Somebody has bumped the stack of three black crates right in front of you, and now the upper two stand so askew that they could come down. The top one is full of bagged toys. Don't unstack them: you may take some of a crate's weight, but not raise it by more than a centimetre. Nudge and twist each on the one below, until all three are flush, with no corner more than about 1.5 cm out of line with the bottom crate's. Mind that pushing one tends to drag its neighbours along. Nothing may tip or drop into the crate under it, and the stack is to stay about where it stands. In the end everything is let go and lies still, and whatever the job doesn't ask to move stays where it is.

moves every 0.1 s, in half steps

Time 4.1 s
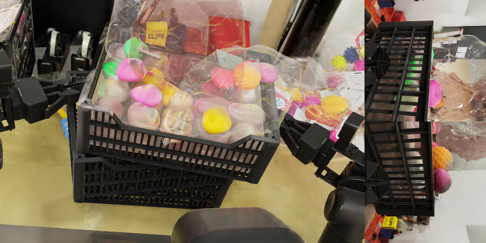C545 R577663428423500564564501577000e610720336 L479661429586499551551500414000e447704329

R483498493 L512504493
R482498490e513500491 L515504492
R480498490e517500491 L517504491
R477500487 L522504490
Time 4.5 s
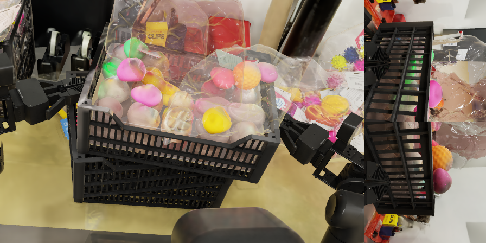C545 R577662428425500566566500575000e611720335 L479661429585500553553501415000e447705328

R471500485500494500500 L525504487
R469498484500492500500 L527504487500506500500e498502493
R469498484499492502500 L526504489500508500500e495500494
R469500484499490502500e506500495 L526504489500508500500
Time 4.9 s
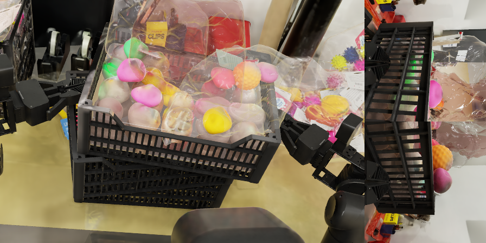C545 R577662428426501568568501574000e611720334 L479661428584500554554501416000e446705327

R469500484499490502500e507500496 L526504489498508499500
R470500483500488500500 L526504489498508499500
R470498483500488500500 L526504489498508499500
R470498483499488502500 L526504489498508499500
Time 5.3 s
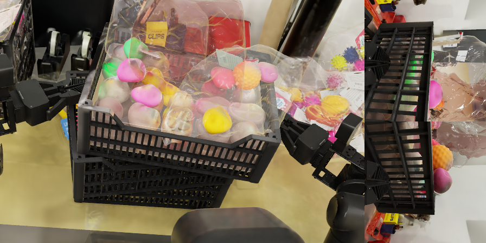C545 R577662428426501568568500574000e613720334 L479661428584500554554501416000e446705327

R469500484499490502500 L526504489498508499500
R469500484499490502500 L526504489500508500500
R465496483499488502500 L522500488500508500500
R462494482501488502500 L519496487498508499500
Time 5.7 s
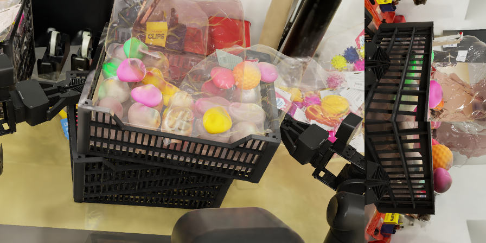C545 R577662428426501568568501574000e613719334 L479661428584500554554500416000e446705327

R452492487501486502500 L509492484498506499500
R442488491502484501500e507492512 L501490482500502500500
R435490499502480501500e513488519 L494490477502498501500
R433492501502476501500 L493492475502498499500
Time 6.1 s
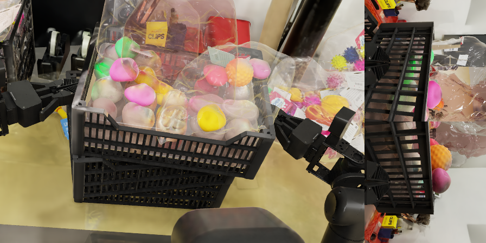C545 R572662431424501565565501576000e614718337 L474661427582501558558500418000e445706325

R433494507501474502500 L493494475502496499500
R432494511501474502500 L495494475502494499500
R437494514499472502500 L501496477502492501500
R441494516500472500500e518474537 L504496478502492501500
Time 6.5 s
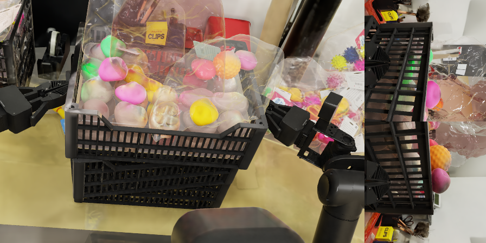C545 R566662437417501556556501583000e615714343 L469660424575501566566500425000e445708321

R449494518502474501500e521472534 L515496479501492498500
R455496518501474502500 L522496482501494498500
R463496504499480502500 L526496485
R465496500499482502500 L527496485502502501500
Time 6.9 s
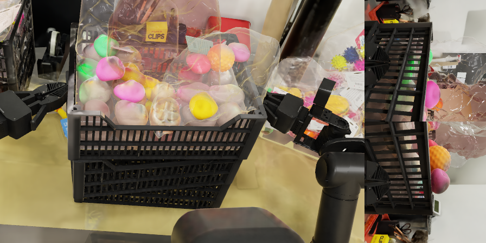C545 R563661444413501549549501587000e619710348 L467660423569501572572500431000e447711319

R464496502499480502500 L527498487502500501500
R464496502499482502500 L527498485502500501500
R467496492501486502500 L529498488
R467496490502486501500 L528498490501504498500
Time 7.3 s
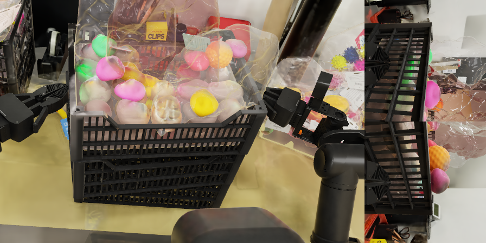C545 R562661447410501544545501590000e619707351 L467660422566501575575500434000e448712318

R467496490500486500500 L528498490
R467496492499486502500 L529496488500504500500e498502491
R467496490501486502500 L529498488e497502491
R468496488502486501500 L529498488502506501500
